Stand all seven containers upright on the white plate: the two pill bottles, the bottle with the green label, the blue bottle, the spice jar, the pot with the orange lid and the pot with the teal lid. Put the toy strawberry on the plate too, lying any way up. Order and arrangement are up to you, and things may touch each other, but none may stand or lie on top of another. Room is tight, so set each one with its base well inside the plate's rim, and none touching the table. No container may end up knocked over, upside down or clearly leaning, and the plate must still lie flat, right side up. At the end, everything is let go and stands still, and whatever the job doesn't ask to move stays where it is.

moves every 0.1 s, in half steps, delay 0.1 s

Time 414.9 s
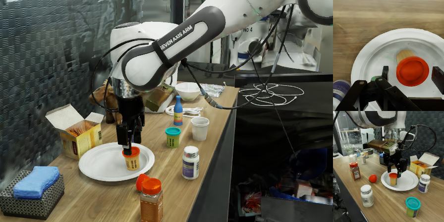C524 R476625474501600501469501405063e579516429

R609454617499500502510
R622478627497498501508
R628496624
R616514603
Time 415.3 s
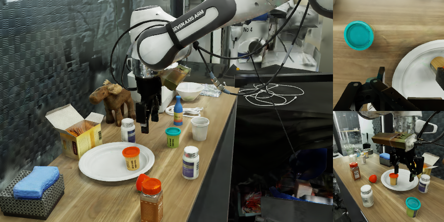C524 R492620494502600501468502405073e585514431

R601524586
R566536550497496505500
R535544524498498508500
R510534503500498509500
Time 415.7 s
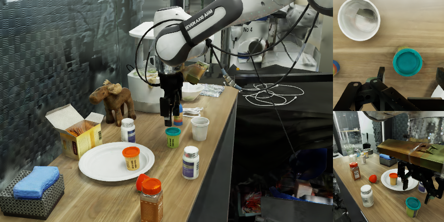C524 R505624506505600500468502405073e587513433

R496524495500498509500
R492514498500498509500
R489506499501498510500
R489504499501498510500
